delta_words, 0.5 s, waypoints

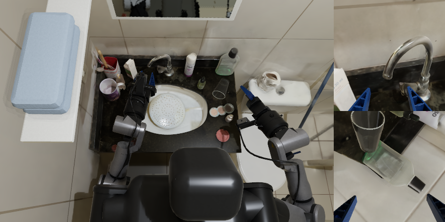R 360 919 379, -27 47 84, -64 -74 21, 88. L -77 940 474, 17 22 96, 98 0 -18, 43. Camera 1097, 1 95 31, 100 -2 0

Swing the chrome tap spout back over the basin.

R left 61 down 69 away 40 tipnear 27 ccw 3 tipright 21 open 1 L right 0 tipaway 0 open 1
